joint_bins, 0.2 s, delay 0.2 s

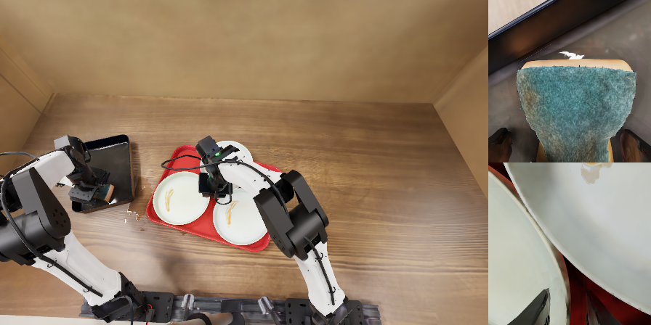R joints 40 128 94 -45 -17 35, 324 89 23, -5 34 -94, 11 -93 -34, 24. L joints 29 113 72 -41 -10 -49, 318 460 24, 4 20 -98, 99 -16 0, 71. Camera 20 -43 797, 49 3 -87, 4 -100 -1

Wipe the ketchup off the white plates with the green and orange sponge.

128 128 128 128 128 128 62 128 128 128 128 128 128 164
